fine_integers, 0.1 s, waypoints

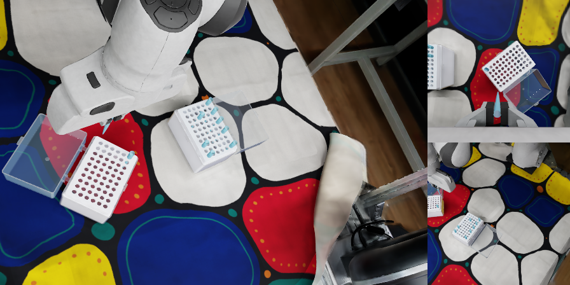R 471 -152 136, -1 -1 -100, 13 -99 0, 8. Camera 731 -380 761, -23 50 -83, 39 83 40
47108,-15188,13644,31307,2022,-169,774

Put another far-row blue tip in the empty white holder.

48261,-15756,12804,31340,2012,-64,235
